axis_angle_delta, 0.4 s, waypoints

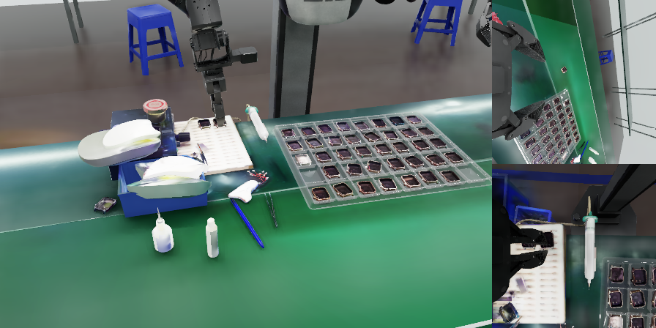R 117 -329 29, 0 9 -100, 100 3 1, 11. L 267 459 247, 76 -28 -59, -36 -93 -2, 92. Camera 1150 -482 650, -78 18 -60, 22 98 0

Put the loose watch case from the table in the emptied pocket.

right position: -0.2 0.0 1.6; rotation: -0.06 1.00 -0.04 0.3; gripper: 1.2
